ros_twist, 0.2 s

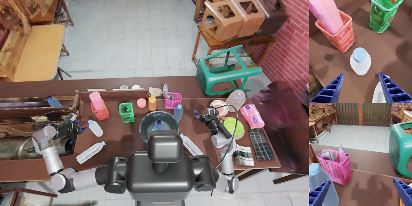R 444 -322 275, 94 25 -24, 26 -96 0, 103. L 337 516 267, 57 -40 -72, -57 -82 0, 62. Camera -159 10 1339, 52 1 -85, -2 -100 -2

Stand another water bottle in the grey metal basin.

right_twist: {linear: {x: 0.000, y: 0.000, z: 0.000}, angular: {x: 0.00, y: 0.00, z: 0.00}}
right_gripper: {position: 0.103}
left_twist: {linear: {x: -0.002, y: 0.003, z: -0.005}, angular: {x: -0.01, y: 0.02, z: 0.01}}
left_gripper: {position: 0.062}
